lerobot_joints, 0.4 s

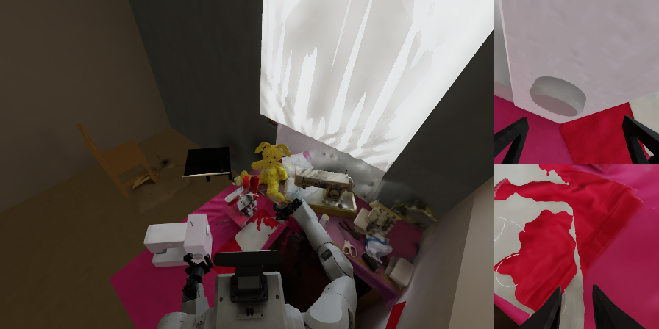R joints -37 -33 41 58 3 -9 68, 689 -216 33, 10 58 -81, 99 -16 1, 29. L joints -36 -8 8 -138 31 45 -15, 373 252 156, 81 2 -58, 30 -87 39, 90. Camera -58 -2 1321, 70 -1 -71, -4 -100 -2
{"right_j1.pos": -37.5, "right_j2.pos": -32.6, "right_j3.pos": 41.1, "right_j4.pos": 58.5, "right_j5.pos": 3.0, "right_j6.pos": -8.8, "right_j7.pos": 68.1, "right_grip.pos": 32, "left_j1.pos": -36.3, "left_j2.pos": -8.4, "left_j3.pos": 8.3, "left_j4.pos": -137.6, "left_j5.pos": 30.7, "left_j6.pos": 45.4, "left_j7.pos": -14.9, "left_grip.pos": 100}

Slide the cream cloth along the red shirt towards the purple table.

{"right_j1.pos": -37.4, "right_j2.pos": -33.8, "right_j3.pos": 40.5, "right_j4.pos": 61.4, "right_j5.pos": 2.7, "right_j6.pos": -11.0, "right_j7.pos": 69.2, "right_grip.pos": 34, "left_j1.pos": -36.0, "left_j2.pos": -8.5, "left_j3.pos": 8.0, "left_j4.pos": -137.6, "left_j5.pos": 30.6, "left_j6.pos": 45.6, "left_j7.pos": -15.2, "left_grip.pos": 99}
